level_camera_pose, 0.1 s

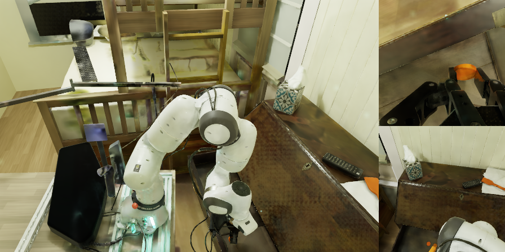R 193 1077 597, 1 100 -1, 17 0 98, 30. Camera 1015, 0 60 80, 100 0 0
R548769399501600499517500598030

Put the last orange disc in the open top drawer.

R553773398505600499517500599000
